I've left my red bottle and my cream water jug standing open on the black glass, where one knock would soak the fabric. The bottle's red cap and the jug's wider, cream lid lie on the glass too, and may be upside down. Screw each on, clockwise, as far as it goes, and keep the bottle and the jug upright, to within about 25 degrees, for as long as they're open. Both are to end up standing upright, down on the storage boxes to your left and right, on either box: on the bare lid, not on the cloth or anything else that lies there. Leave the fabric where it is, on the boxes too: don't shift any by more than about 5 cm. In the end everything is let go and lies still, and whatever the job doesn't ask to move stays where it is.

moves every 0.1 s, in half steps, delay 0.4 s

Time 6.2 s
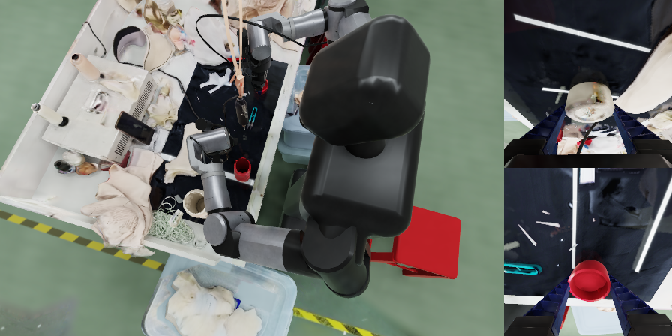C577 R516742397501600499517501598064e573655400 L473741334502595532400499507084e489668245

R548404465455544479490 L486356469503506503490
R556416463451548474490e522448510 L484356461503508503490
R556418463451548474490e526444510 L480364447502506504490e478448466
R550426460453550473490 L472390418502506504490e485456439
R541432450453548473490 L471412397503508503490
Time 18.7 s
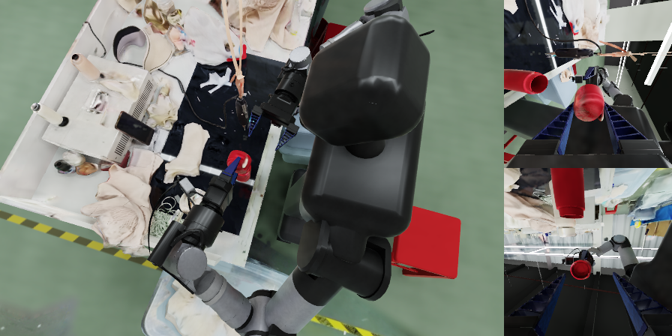C577 R511683309449516415586500448093e602652396 L490668290530537588505407537057e508668188

R494576505523514483500 L529534529444456488490
R494570505521512484505 L527536530440452490490e390440625
R496564502519510485505 L527534534436450490490e392444668
R498544501515506489500 L525536535433448489490e407434696
R502526499508502494500 L520534535432446491490e438426702
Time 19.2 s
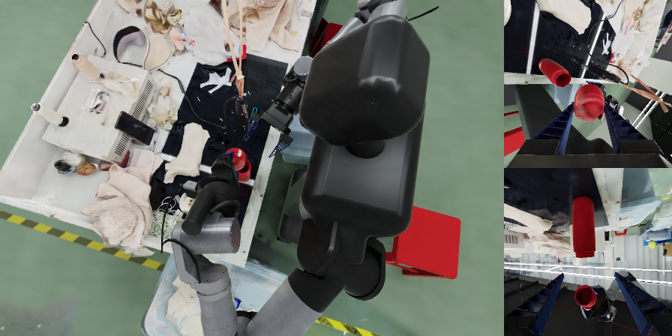C577 R508704311442542430577500436098e595647400 L493676295506575566473437573057e493647192

R500514500 L516530530439454492490e471432674
R500506500 L512526525450462492490
R501502502 L503518516467470495490
R501502502 L502508510481482498490e507462543
L499502503490492498490e502466514
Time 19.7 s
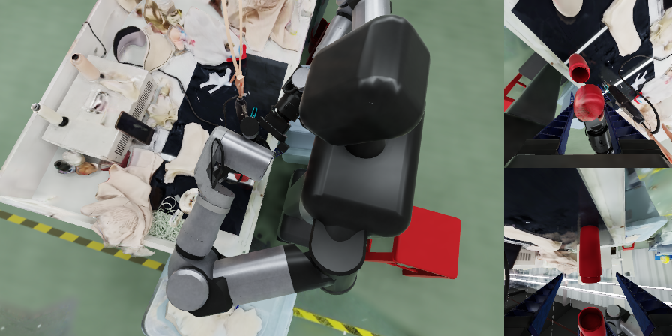C577 R507714312442554438573501432102e583645403 L500684302498597522437481576057e476635225

L493498503
L496500500
hold
hold
R489512490500498500500
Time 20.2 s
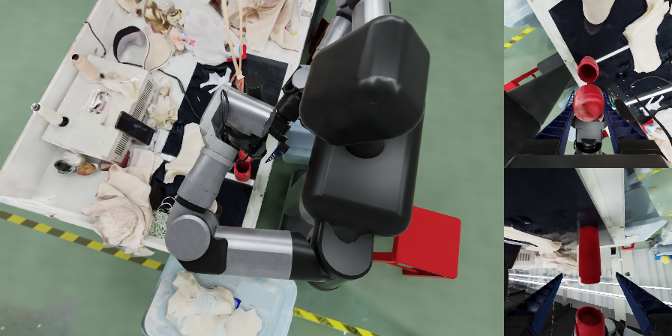C577 R507714311442554438573501432102e583645403 L501688305500600500424500565057e476627244

R478522475500494500500
R471526465500492500500
R468530464500494500500
R468530464
R468530464
R472528469
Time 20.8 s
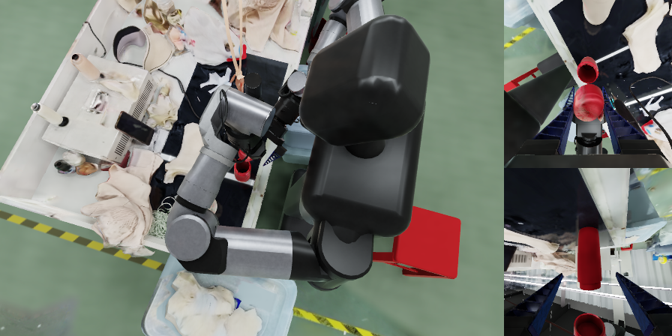C577 R504717308444554437575500434102e578649403 L501688305500600500424500565057e476626244

R477524473
R483516481
R490510487
R496506495500500500460
R499502498500500500460
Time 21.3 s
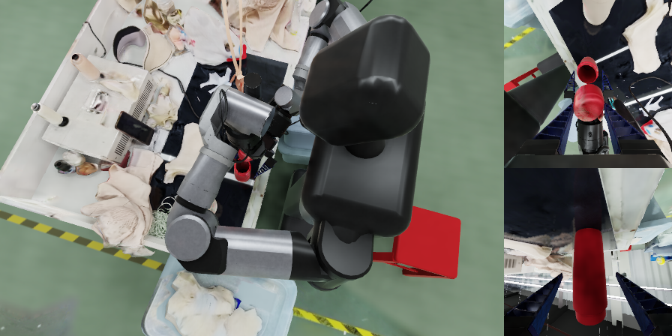C577 R497725299445554436576500435102e566658399 L501688305500600500424500565057e476626244

R500500500500500500460
R499500498500500500460
R499500498500500500460
R500500500500500500460
R500500500500500500460
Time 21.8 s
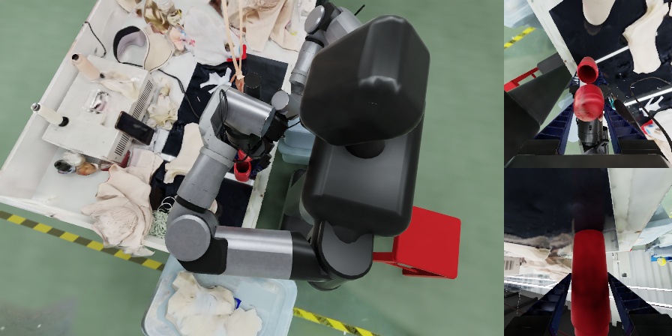C577 R495726297445554436576501435065e563661397 L501688305500600500424500565057e476626244

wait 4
L490514487
L480530472
L478548462e493504451
L478556462e495504450
L487546475
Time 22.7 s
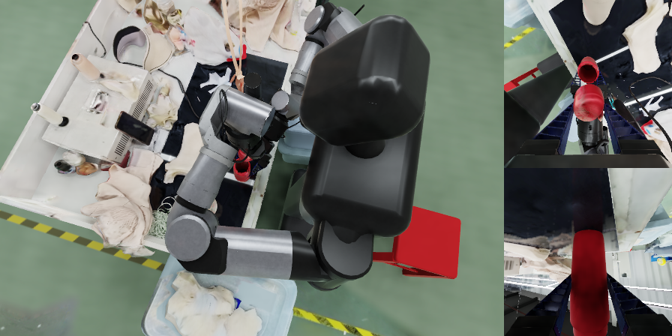C577 R495726297445554436576501435061e563661397 L500688305500600500424500565057e476627243

L500536491
L504522498
L504516498
L504508500
L504504500
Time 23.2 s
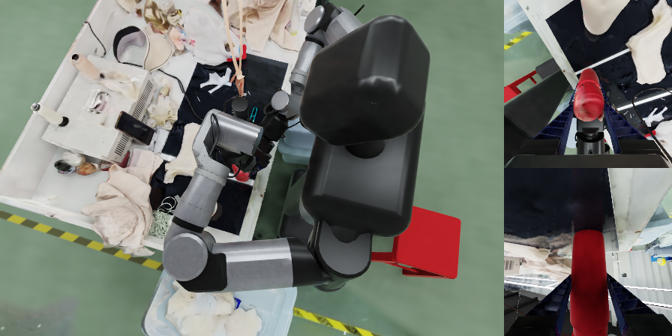C577 R495726297445554436576501435061e563661397 L495699298499600500424500565057e475629234

L504502500
L504502500
L503502501
hold
hold
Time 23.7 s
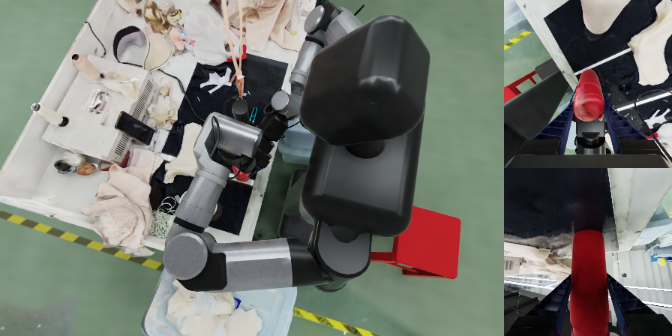C577 R495726297445554436576501435061e563661397 L496701298500600500424500565057e475630234

hold
L502504499
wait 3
L501512502
L500516500
L501512497
L500508496
L500508496
L498508496
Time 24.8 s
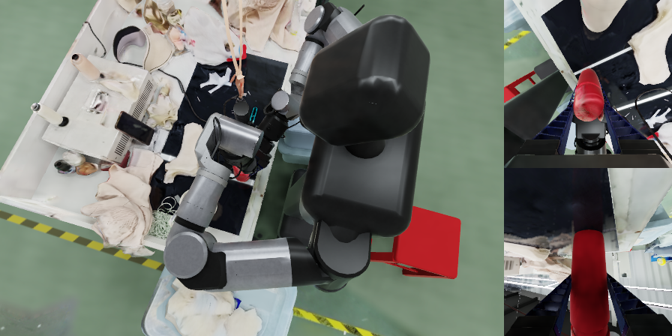C577 R495726297445554436576501435061e563661397 L496703299499600500424499565057e475631234

L498508496500510500490
L500508496500522500490
L501506497500532500490
L501504497497540499490
L500500500500500500490
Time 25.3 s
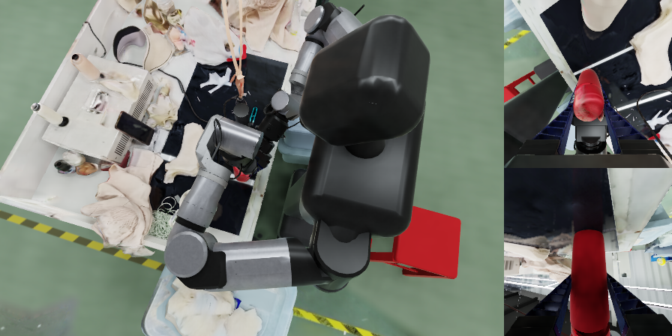C577 R495726297445554436576501435061e563661397 L496705298499600500425499566057e475632234

L500500500500500500490
L500500500500514500490
hold
hold
L500500500500494500490
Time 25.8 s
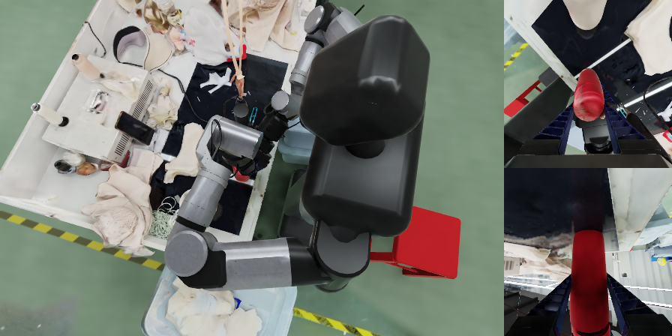C577 R495726297445554436576501435061e563661397 L496705299499600501439499579056e475633234

L500500500499486498490
L500500500499476498490
L500500500498466501490
L499500498498468501490
L499500498499472498490
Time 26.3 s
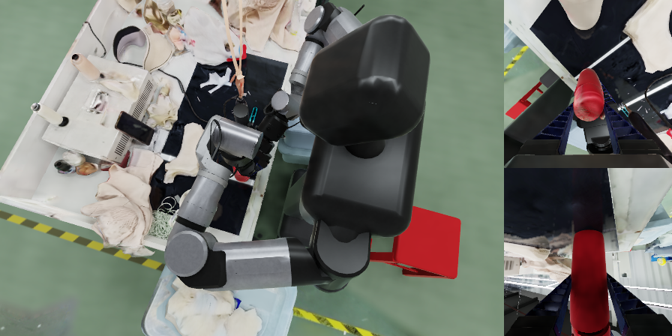C577 R495726297445554436576501435061e563661397 L496705299500600501439499579056e475633234

L499500498499480498490
L500500500500486500490
L500500500500492500536
L499500498500500500536
L499500498500500500529
